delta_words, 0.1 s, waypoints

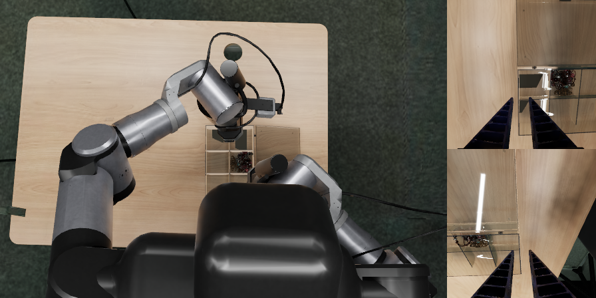R 56 1334 95, -20 98 0, 1 0 -100, 25. L 32 1333 273, 24 97 -5, 1 -5 -100, 25. Camera 1403, 0 99 16, 100 0 0

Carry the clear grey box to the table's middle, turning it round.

R left 1 up 23 away 3 tipaway 0 open 1 L right 3 up 24 away 2 tipaway 1 open 1
